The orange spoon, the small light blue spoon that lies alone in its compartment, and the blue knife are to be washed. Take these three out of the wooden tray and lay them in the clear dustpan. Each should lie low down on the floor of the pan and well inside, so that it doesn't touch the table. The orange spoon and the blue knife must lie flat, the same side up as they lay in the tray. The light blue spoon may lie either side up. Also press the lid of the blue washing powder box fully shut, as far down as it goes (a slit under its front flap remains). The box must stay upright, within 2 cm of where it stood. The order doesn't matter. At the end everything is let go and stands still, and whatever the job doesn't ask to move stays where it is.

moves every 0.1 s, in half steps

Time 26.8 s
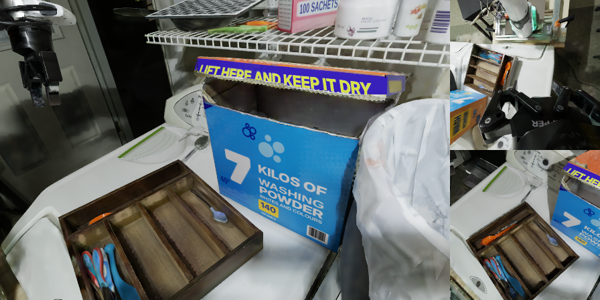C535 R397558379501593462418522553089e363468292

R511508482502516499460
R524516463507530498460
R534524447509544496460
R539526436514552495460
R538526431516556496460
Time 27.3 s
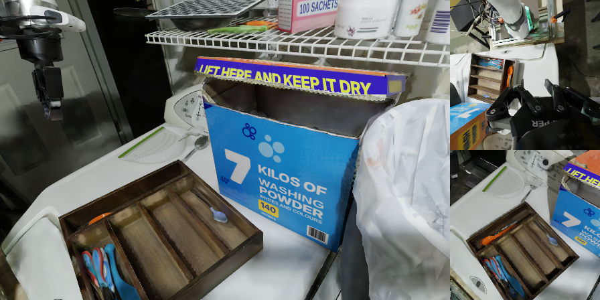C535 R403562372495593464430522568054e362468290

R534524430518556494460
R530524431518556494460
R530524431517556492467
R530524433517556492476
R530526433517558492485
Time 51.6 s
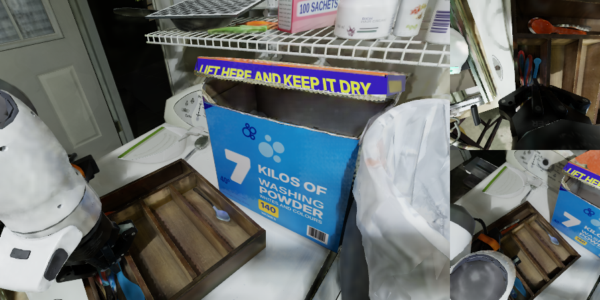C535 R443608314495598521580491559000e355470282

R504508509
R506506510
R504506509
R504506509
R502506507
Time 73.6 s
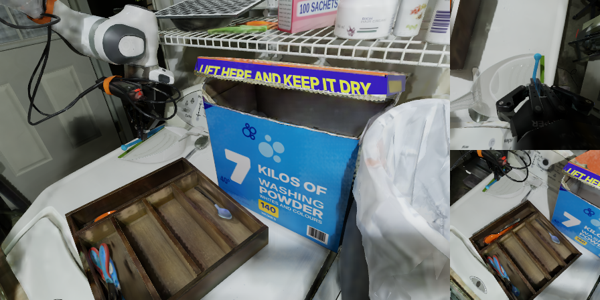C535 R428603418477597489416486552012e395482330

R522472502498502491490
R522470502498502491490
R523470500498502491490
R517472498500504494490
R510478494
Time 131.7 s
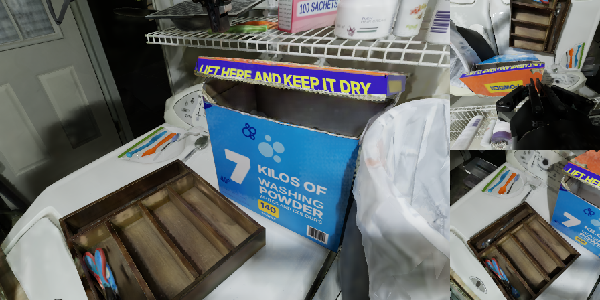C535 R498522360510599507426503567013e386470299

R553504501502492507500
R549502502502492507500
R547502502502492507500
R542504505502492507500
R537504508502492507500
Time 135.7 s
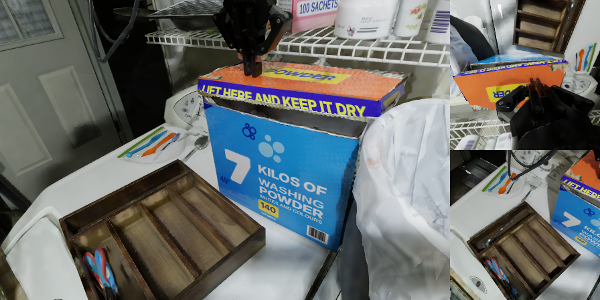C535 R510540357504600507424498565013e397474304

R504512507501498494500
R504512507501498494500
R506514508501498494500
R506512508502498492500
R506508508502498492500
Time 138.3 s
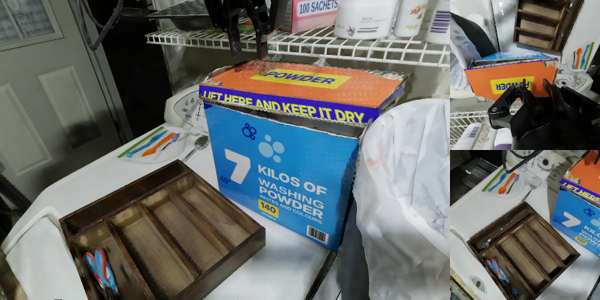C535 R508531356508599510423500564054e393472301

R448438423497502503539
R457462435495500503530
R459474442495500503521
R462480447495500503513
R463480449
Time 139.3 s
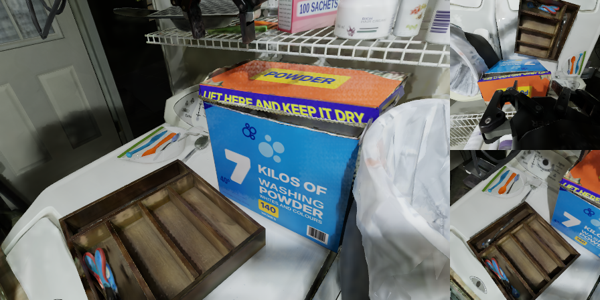C535 R498525345508599510423499564089e382469294

R476478459
R480478464
R484478467
R487480472
R488480474
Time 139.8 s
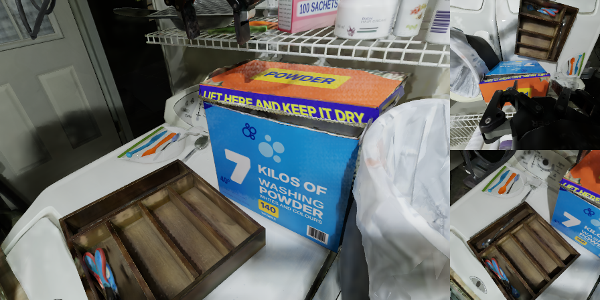C535 R497525343508599510423499564089e380469293

R490480475
R492480475
R493480480
R497484487
R501488494
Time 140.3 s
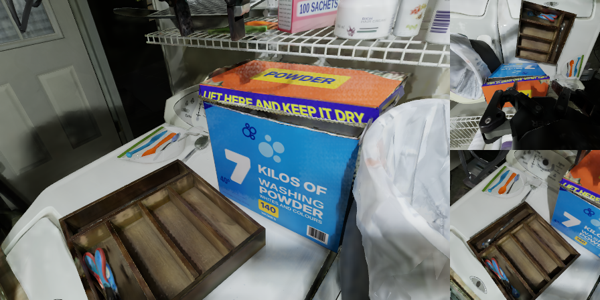C535 R495523340507599508424500565089e379469292

R504494501
R505500503
R505502503
R507504504
R507504504
R505504503
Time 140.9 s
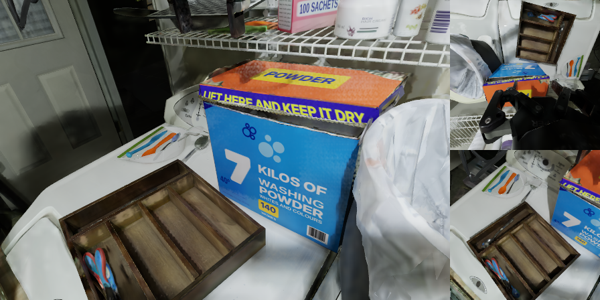C535 R495522340507599508424500565089e379469292

R505502503
hold
hold
hold
hold
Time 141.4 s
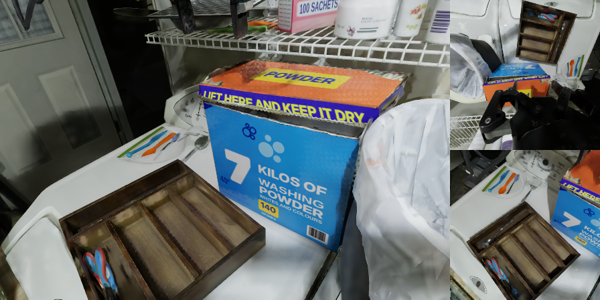C535 R496523340507599508424500565089e380469293

hold
hold
hold
hold
hold
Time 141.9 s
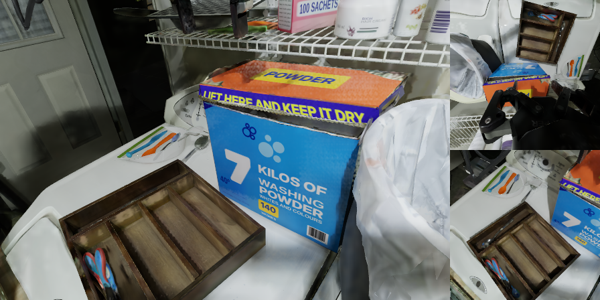C535 R496523340507599508424500565089e380469293

hold
hold
hold
hold
hold
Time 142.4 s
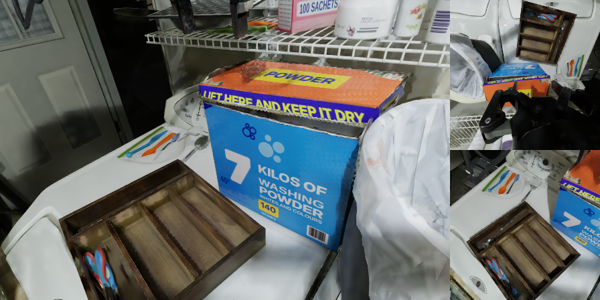C535 R496523340507599508424500565089e380469293

done
